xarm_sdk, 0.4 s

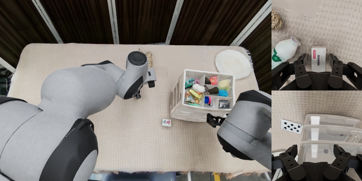R 430 -338 151, 54 5 -84, -10 100 0, 78. L 560 34 16, 0 0 -100, -96 -28 0, 50. Camera 234 18 853, 37 2 -93, 9 -100 2
right.set_servo_cartesian([430.0, -337.8, 150.7, -179.9, 32.9, -174.3])
right.set_gripper_position(780)
left.set_servo_cartesian([560.0, 34.4, 15.8, -179.9, 0.2, -74.0])
left.set_gripper_position(501)

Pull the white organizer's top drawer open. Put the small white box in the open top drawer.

right.set_servo_cartesian([427.6, -336.9, 150.1, -180.0, 32.9, -174.3])
left.set_servo_cartesian([558.5, 35.1, 17.0, -180.0, 0.2, -74.0])
left.set_gripper_position(500)
